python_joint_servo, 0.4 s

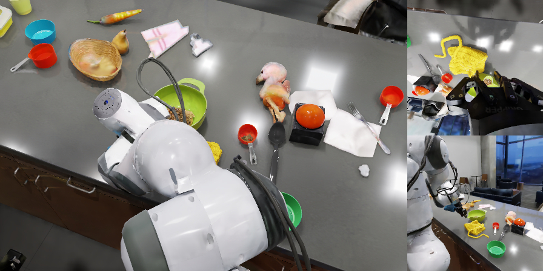R joints -1 0 42 -137 -32 145 64, 435 326 129, 36 -9 -93, -3 99 -11, 49. Camera -113 -4 1091, 53 19 -83, 33 -94 0
arm.servo_j([-0.013, -0.003, 0.739, -2.384, -0.562, 2.533, 1.110])
arm.gripper.move(0.049)

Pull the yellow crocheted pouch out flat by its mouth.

arm.servo_j([0.060, 0.253, 0.726, -2.244, -0.806, 2.505, 1.352])
